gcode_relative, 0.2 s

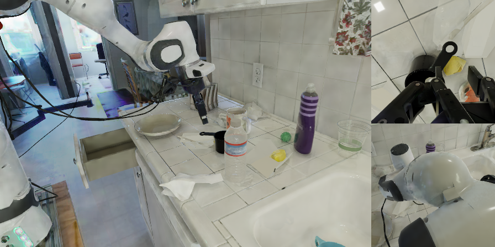R 628 -37 117, 20 -11 -97, 48 88 -1, 39. Camera 165 -685 460, 46 79 -41, 84 -54 -8

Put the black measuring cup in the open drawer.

G91 G1 X18.8 Y-19.4 Z2.4 A-0.1 B0.0 C0.1 S38.9
